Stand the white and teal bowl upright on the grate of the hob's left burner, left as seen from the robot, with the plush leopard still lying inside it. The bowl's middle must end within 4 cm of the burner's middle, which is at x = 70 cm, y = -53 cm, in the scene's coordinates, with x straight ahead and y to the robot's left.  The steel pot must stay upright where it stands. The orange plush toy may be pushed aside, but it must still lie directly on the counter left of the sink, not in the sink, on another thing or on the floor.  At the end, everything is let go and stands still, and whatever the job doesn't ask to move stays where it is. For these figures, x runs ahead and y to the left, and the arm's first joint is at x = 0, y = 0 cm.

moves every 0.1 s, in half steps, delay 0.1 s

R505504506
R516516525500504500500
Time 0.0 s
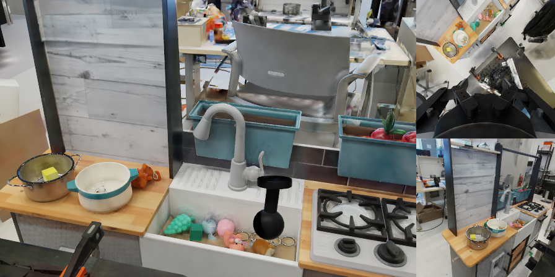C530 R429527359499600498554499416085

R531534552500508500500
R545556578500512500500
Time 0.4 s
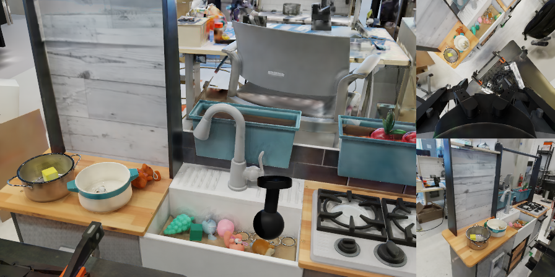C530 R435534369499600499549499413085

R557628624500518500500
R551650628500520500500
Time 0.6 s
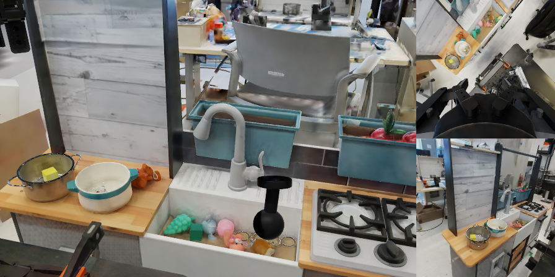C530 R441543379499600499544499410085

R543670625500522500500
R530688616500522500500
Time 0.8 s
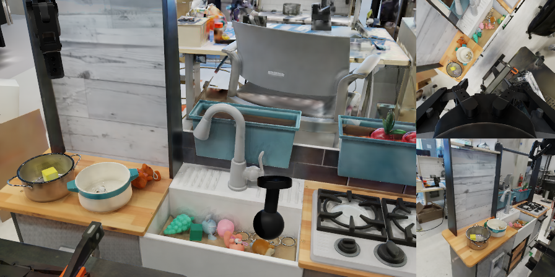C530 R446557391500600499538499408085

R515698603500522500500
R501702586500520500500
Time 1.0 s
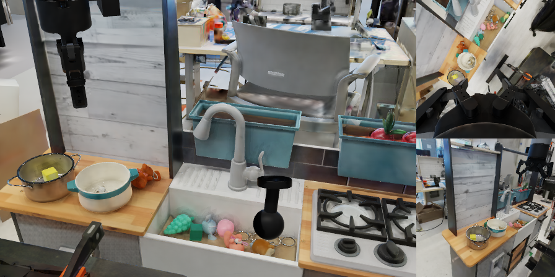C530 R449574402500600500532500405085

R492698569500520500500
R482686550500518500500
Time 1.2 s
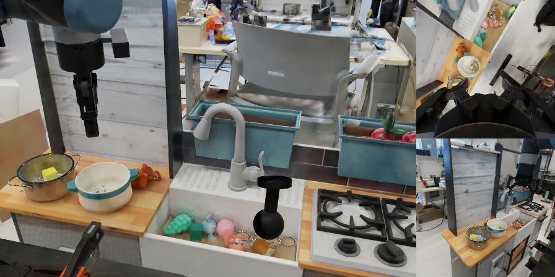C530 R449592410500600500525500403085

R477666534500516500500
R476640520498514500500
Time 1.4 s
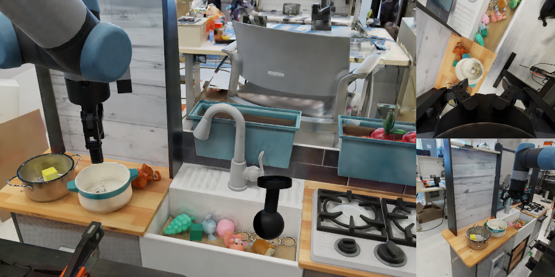C530 R448609414500600500520500402085

R479608510498510500500
R486568503498506500500
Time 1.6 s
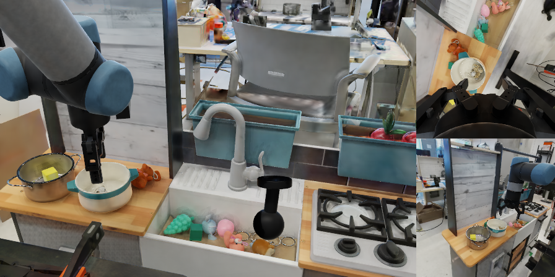C530 R446621416500600500515500401085

R492532501
R496510498
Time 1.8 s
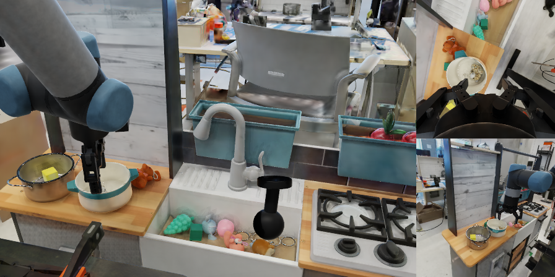C530 R445626417500600500514500401085

R496504496
R496504496
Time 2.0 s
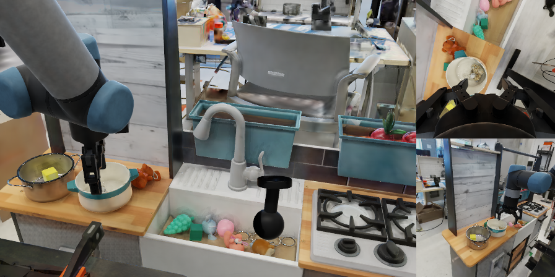C530 R445627417500600500514500401085

R496504496
R496504496
R498504496
R498504496
R498502496
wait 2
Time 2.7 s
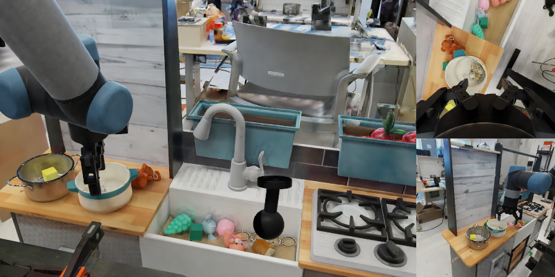C530 R444627416500600499514499401085

hold
hold
R500506500500500500460
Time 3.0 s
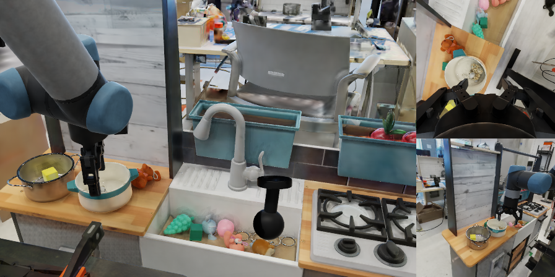C530 R444627416500600499514499401085

R502514500500500500460
R502520500502500500460
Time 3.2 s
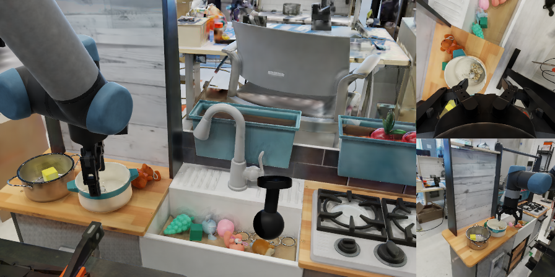C530 R444628416500600499514499401076

R502520500502500500464
R502524500502500500480
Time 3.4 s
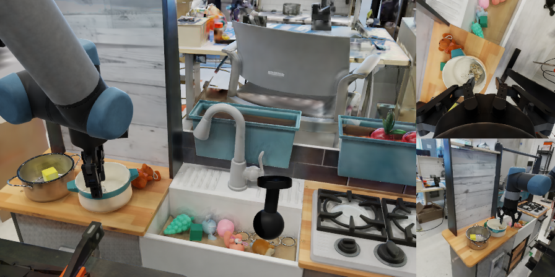C530 R444629416500600500514500401048

R502528500500500500488
R502532502
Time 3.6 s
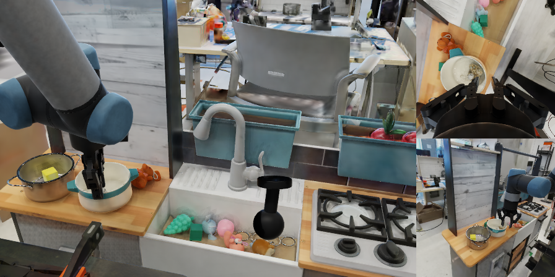C530 R444632416500600500514500401033

R504532502
R504528504
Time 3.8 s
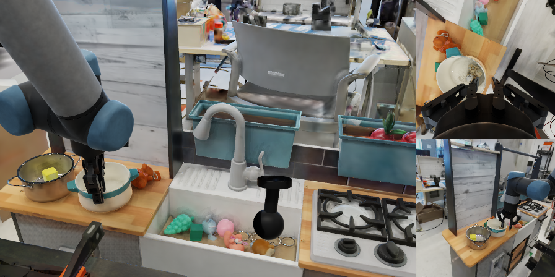C530 R444635416500600500514500401032

R504522504
R502514504
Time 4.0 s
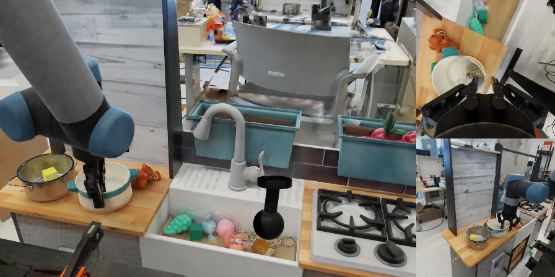C530 R444637416500600500514500401032

R502506504
R504498504
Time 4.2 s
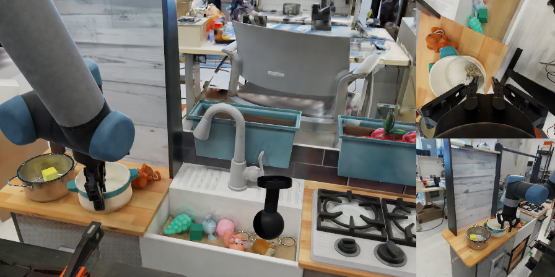C530 R444638416500600500514500401032

R504492504
R504492504500500500467
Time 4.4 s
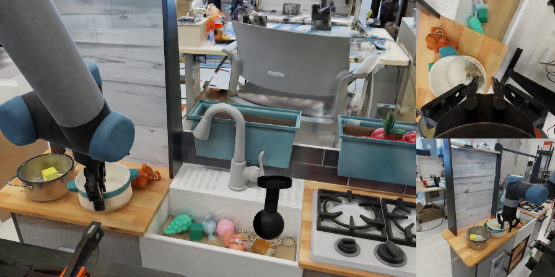C530 R444638416500600499514499401032

R504492504502500500467
R505494506502500500468
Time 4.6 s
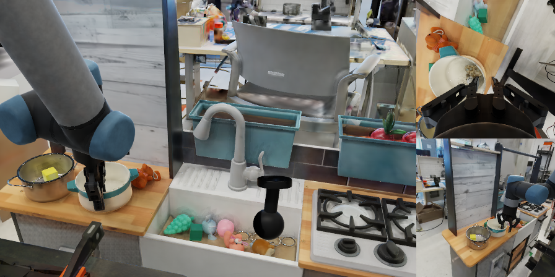C530 R444638416500600499514499401024

R505494506502500500484
R505494506500500500495
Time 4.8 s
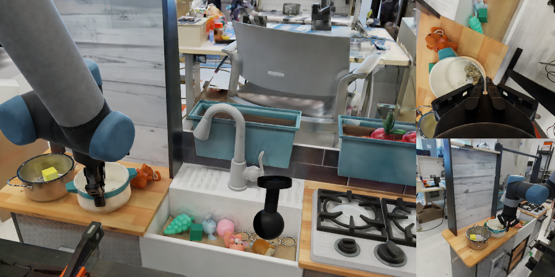C530 R444638416500600499514499401005

R504494504502500500495
R502496504502500500495
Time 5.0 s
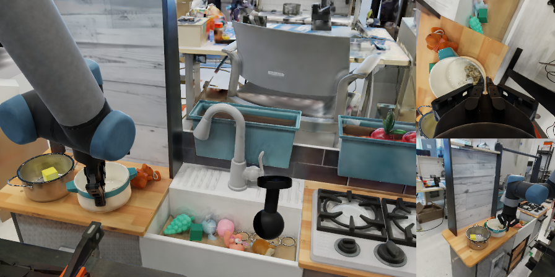C530 R444638416500600499514499401005

R502496504
hold
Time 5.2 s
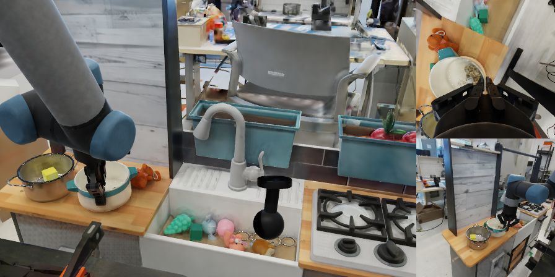C530 R444638416500600500514500401005

hold
hold
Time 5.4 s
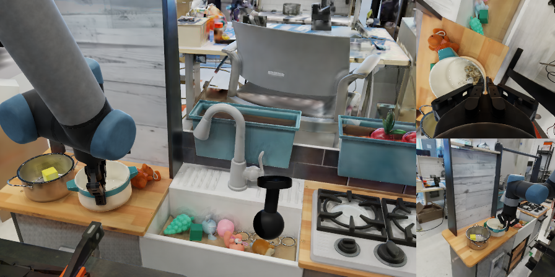C530 R444638416500600500514500401005

R500484500
R500468500
R504442498
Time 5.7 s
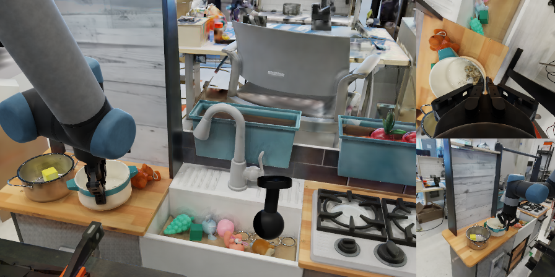C530 R445636416500600500514500401005

R508428495
R531416483
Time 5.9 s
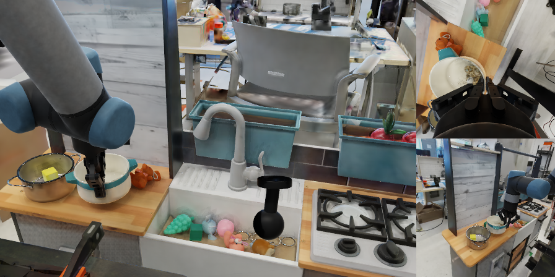C530 R445631416500600500514500401005

R552414471
R575422459
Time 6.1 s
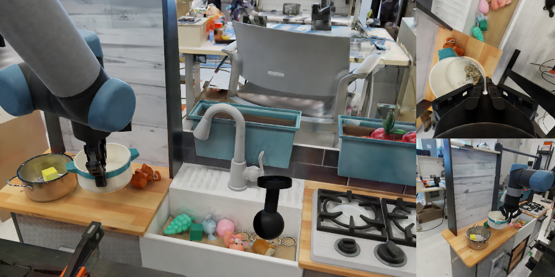C530 R448623415500600500514500401005

R582430455
R588438452
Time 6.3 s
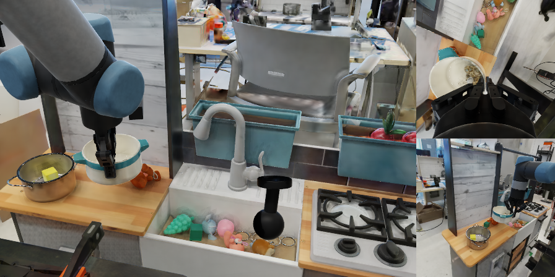C530 R455616412500600500514500401005

R588438452
R588438454
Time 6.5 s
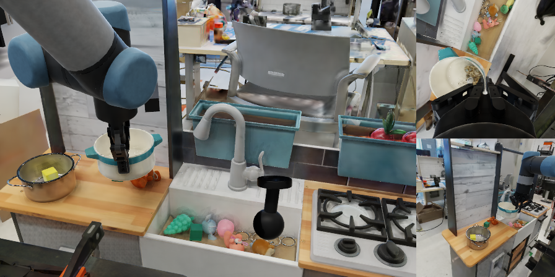C530 R463610407500600500514500401005

R590436454
R591434456
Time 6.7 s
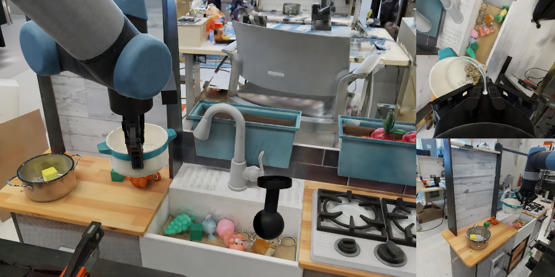C530 R471604403500600500514500401005

R591434456
R581442461
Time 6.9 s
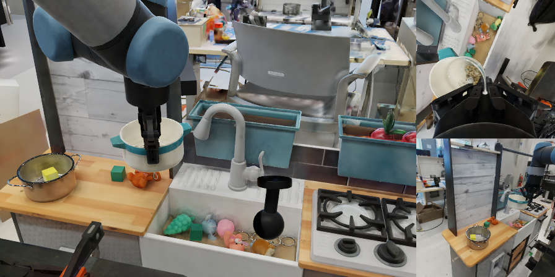C530 R479598399500600500514500401005

R571450466
R540472480
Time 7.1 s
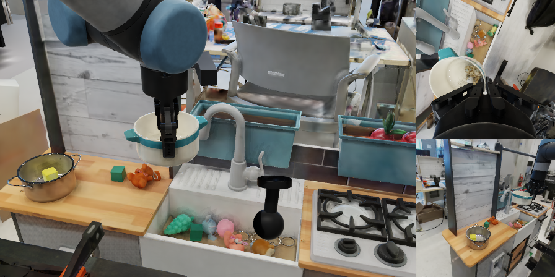C530 R487593395500600500514500401005

R517486492
hold
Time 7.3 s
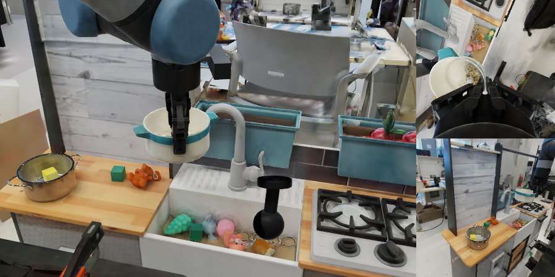C530 R490590394500600500514500401005

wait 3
R510502503
R539506513500504500495
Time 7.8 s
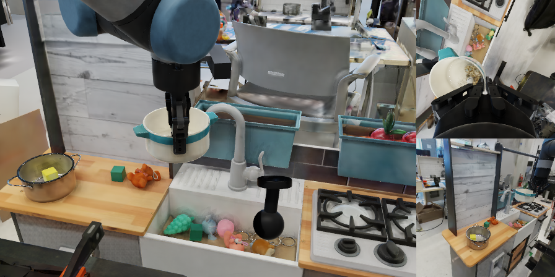C530 R491590394500600500514500401005

R578516523500506500495
R619530532498510500495
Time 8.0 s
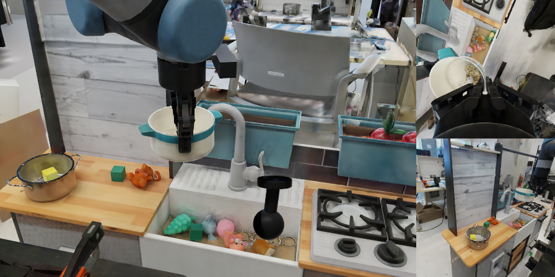C530 R495590395500600500513500401005

R651544533498512500495
R677558531498514500495
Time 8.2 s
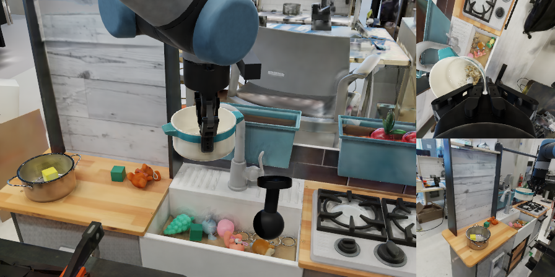C530 R506592398500600500510500400005

R691572522500514502495
R696586511500514502495
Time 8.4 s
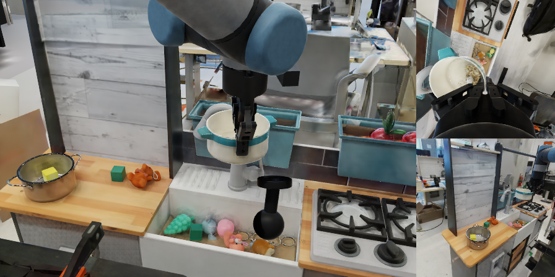C530 R523597401501600500505500400005

R692596497498516502495
R681604484498516502495
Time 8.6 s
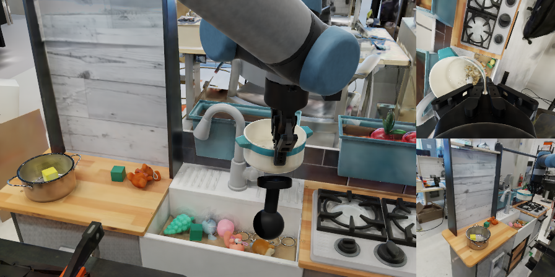C530 R541604403501600501501501400005

R664604474498514502495
R642602468498512502495
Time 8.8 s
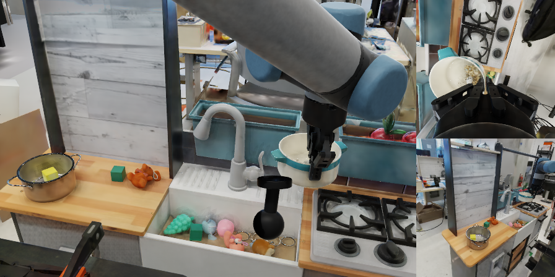C530 R558612401500600500496500400005

R613590466498510500495
R582574469500508500495
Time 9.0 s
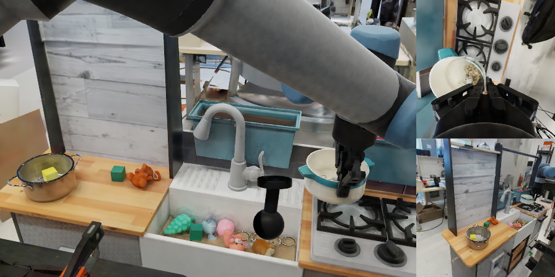C530 R571620399500600500492500400005

R546552478
R519530488
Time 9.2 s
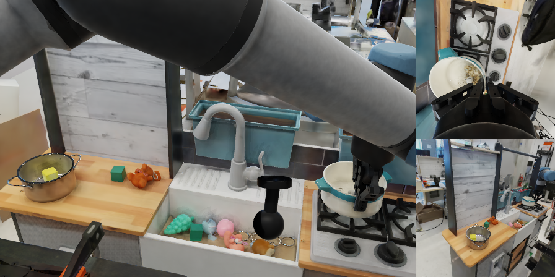C530 R578626396501600500490500400005

R503516494
R498512496
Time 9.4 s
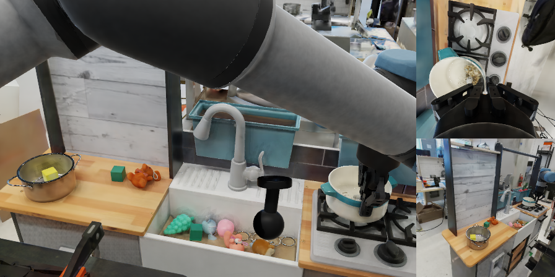C530 R579627396501600500490501401005

R498512496
R498510498
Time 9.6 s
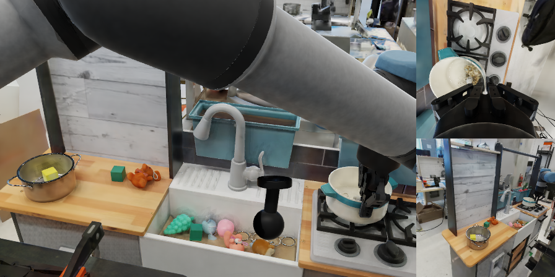C530 R579628395501600500490500401005

R498506500
hold
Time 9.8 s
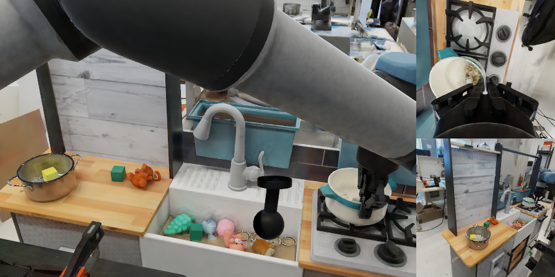C530 R579628395500600500490500401005

hold
hold
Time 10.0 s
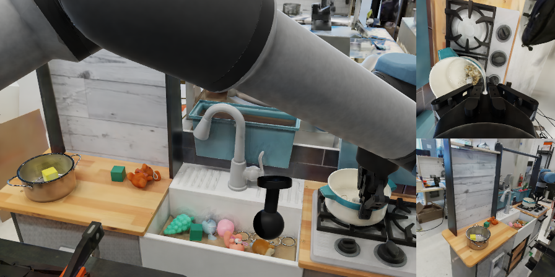C530 R579628395500600500490500401005

R500502500
R500504500
R500506500
hold
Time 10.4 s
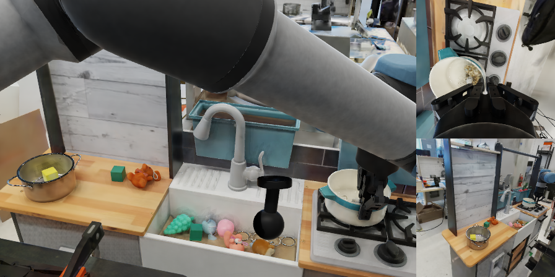C530 R579629395500600500490500401005

hold
R500502500
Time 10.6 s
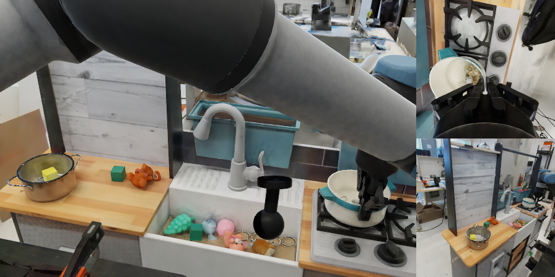C530 R579629395500600500490500401005

R500504500
R500504500
R500504500
R500500500
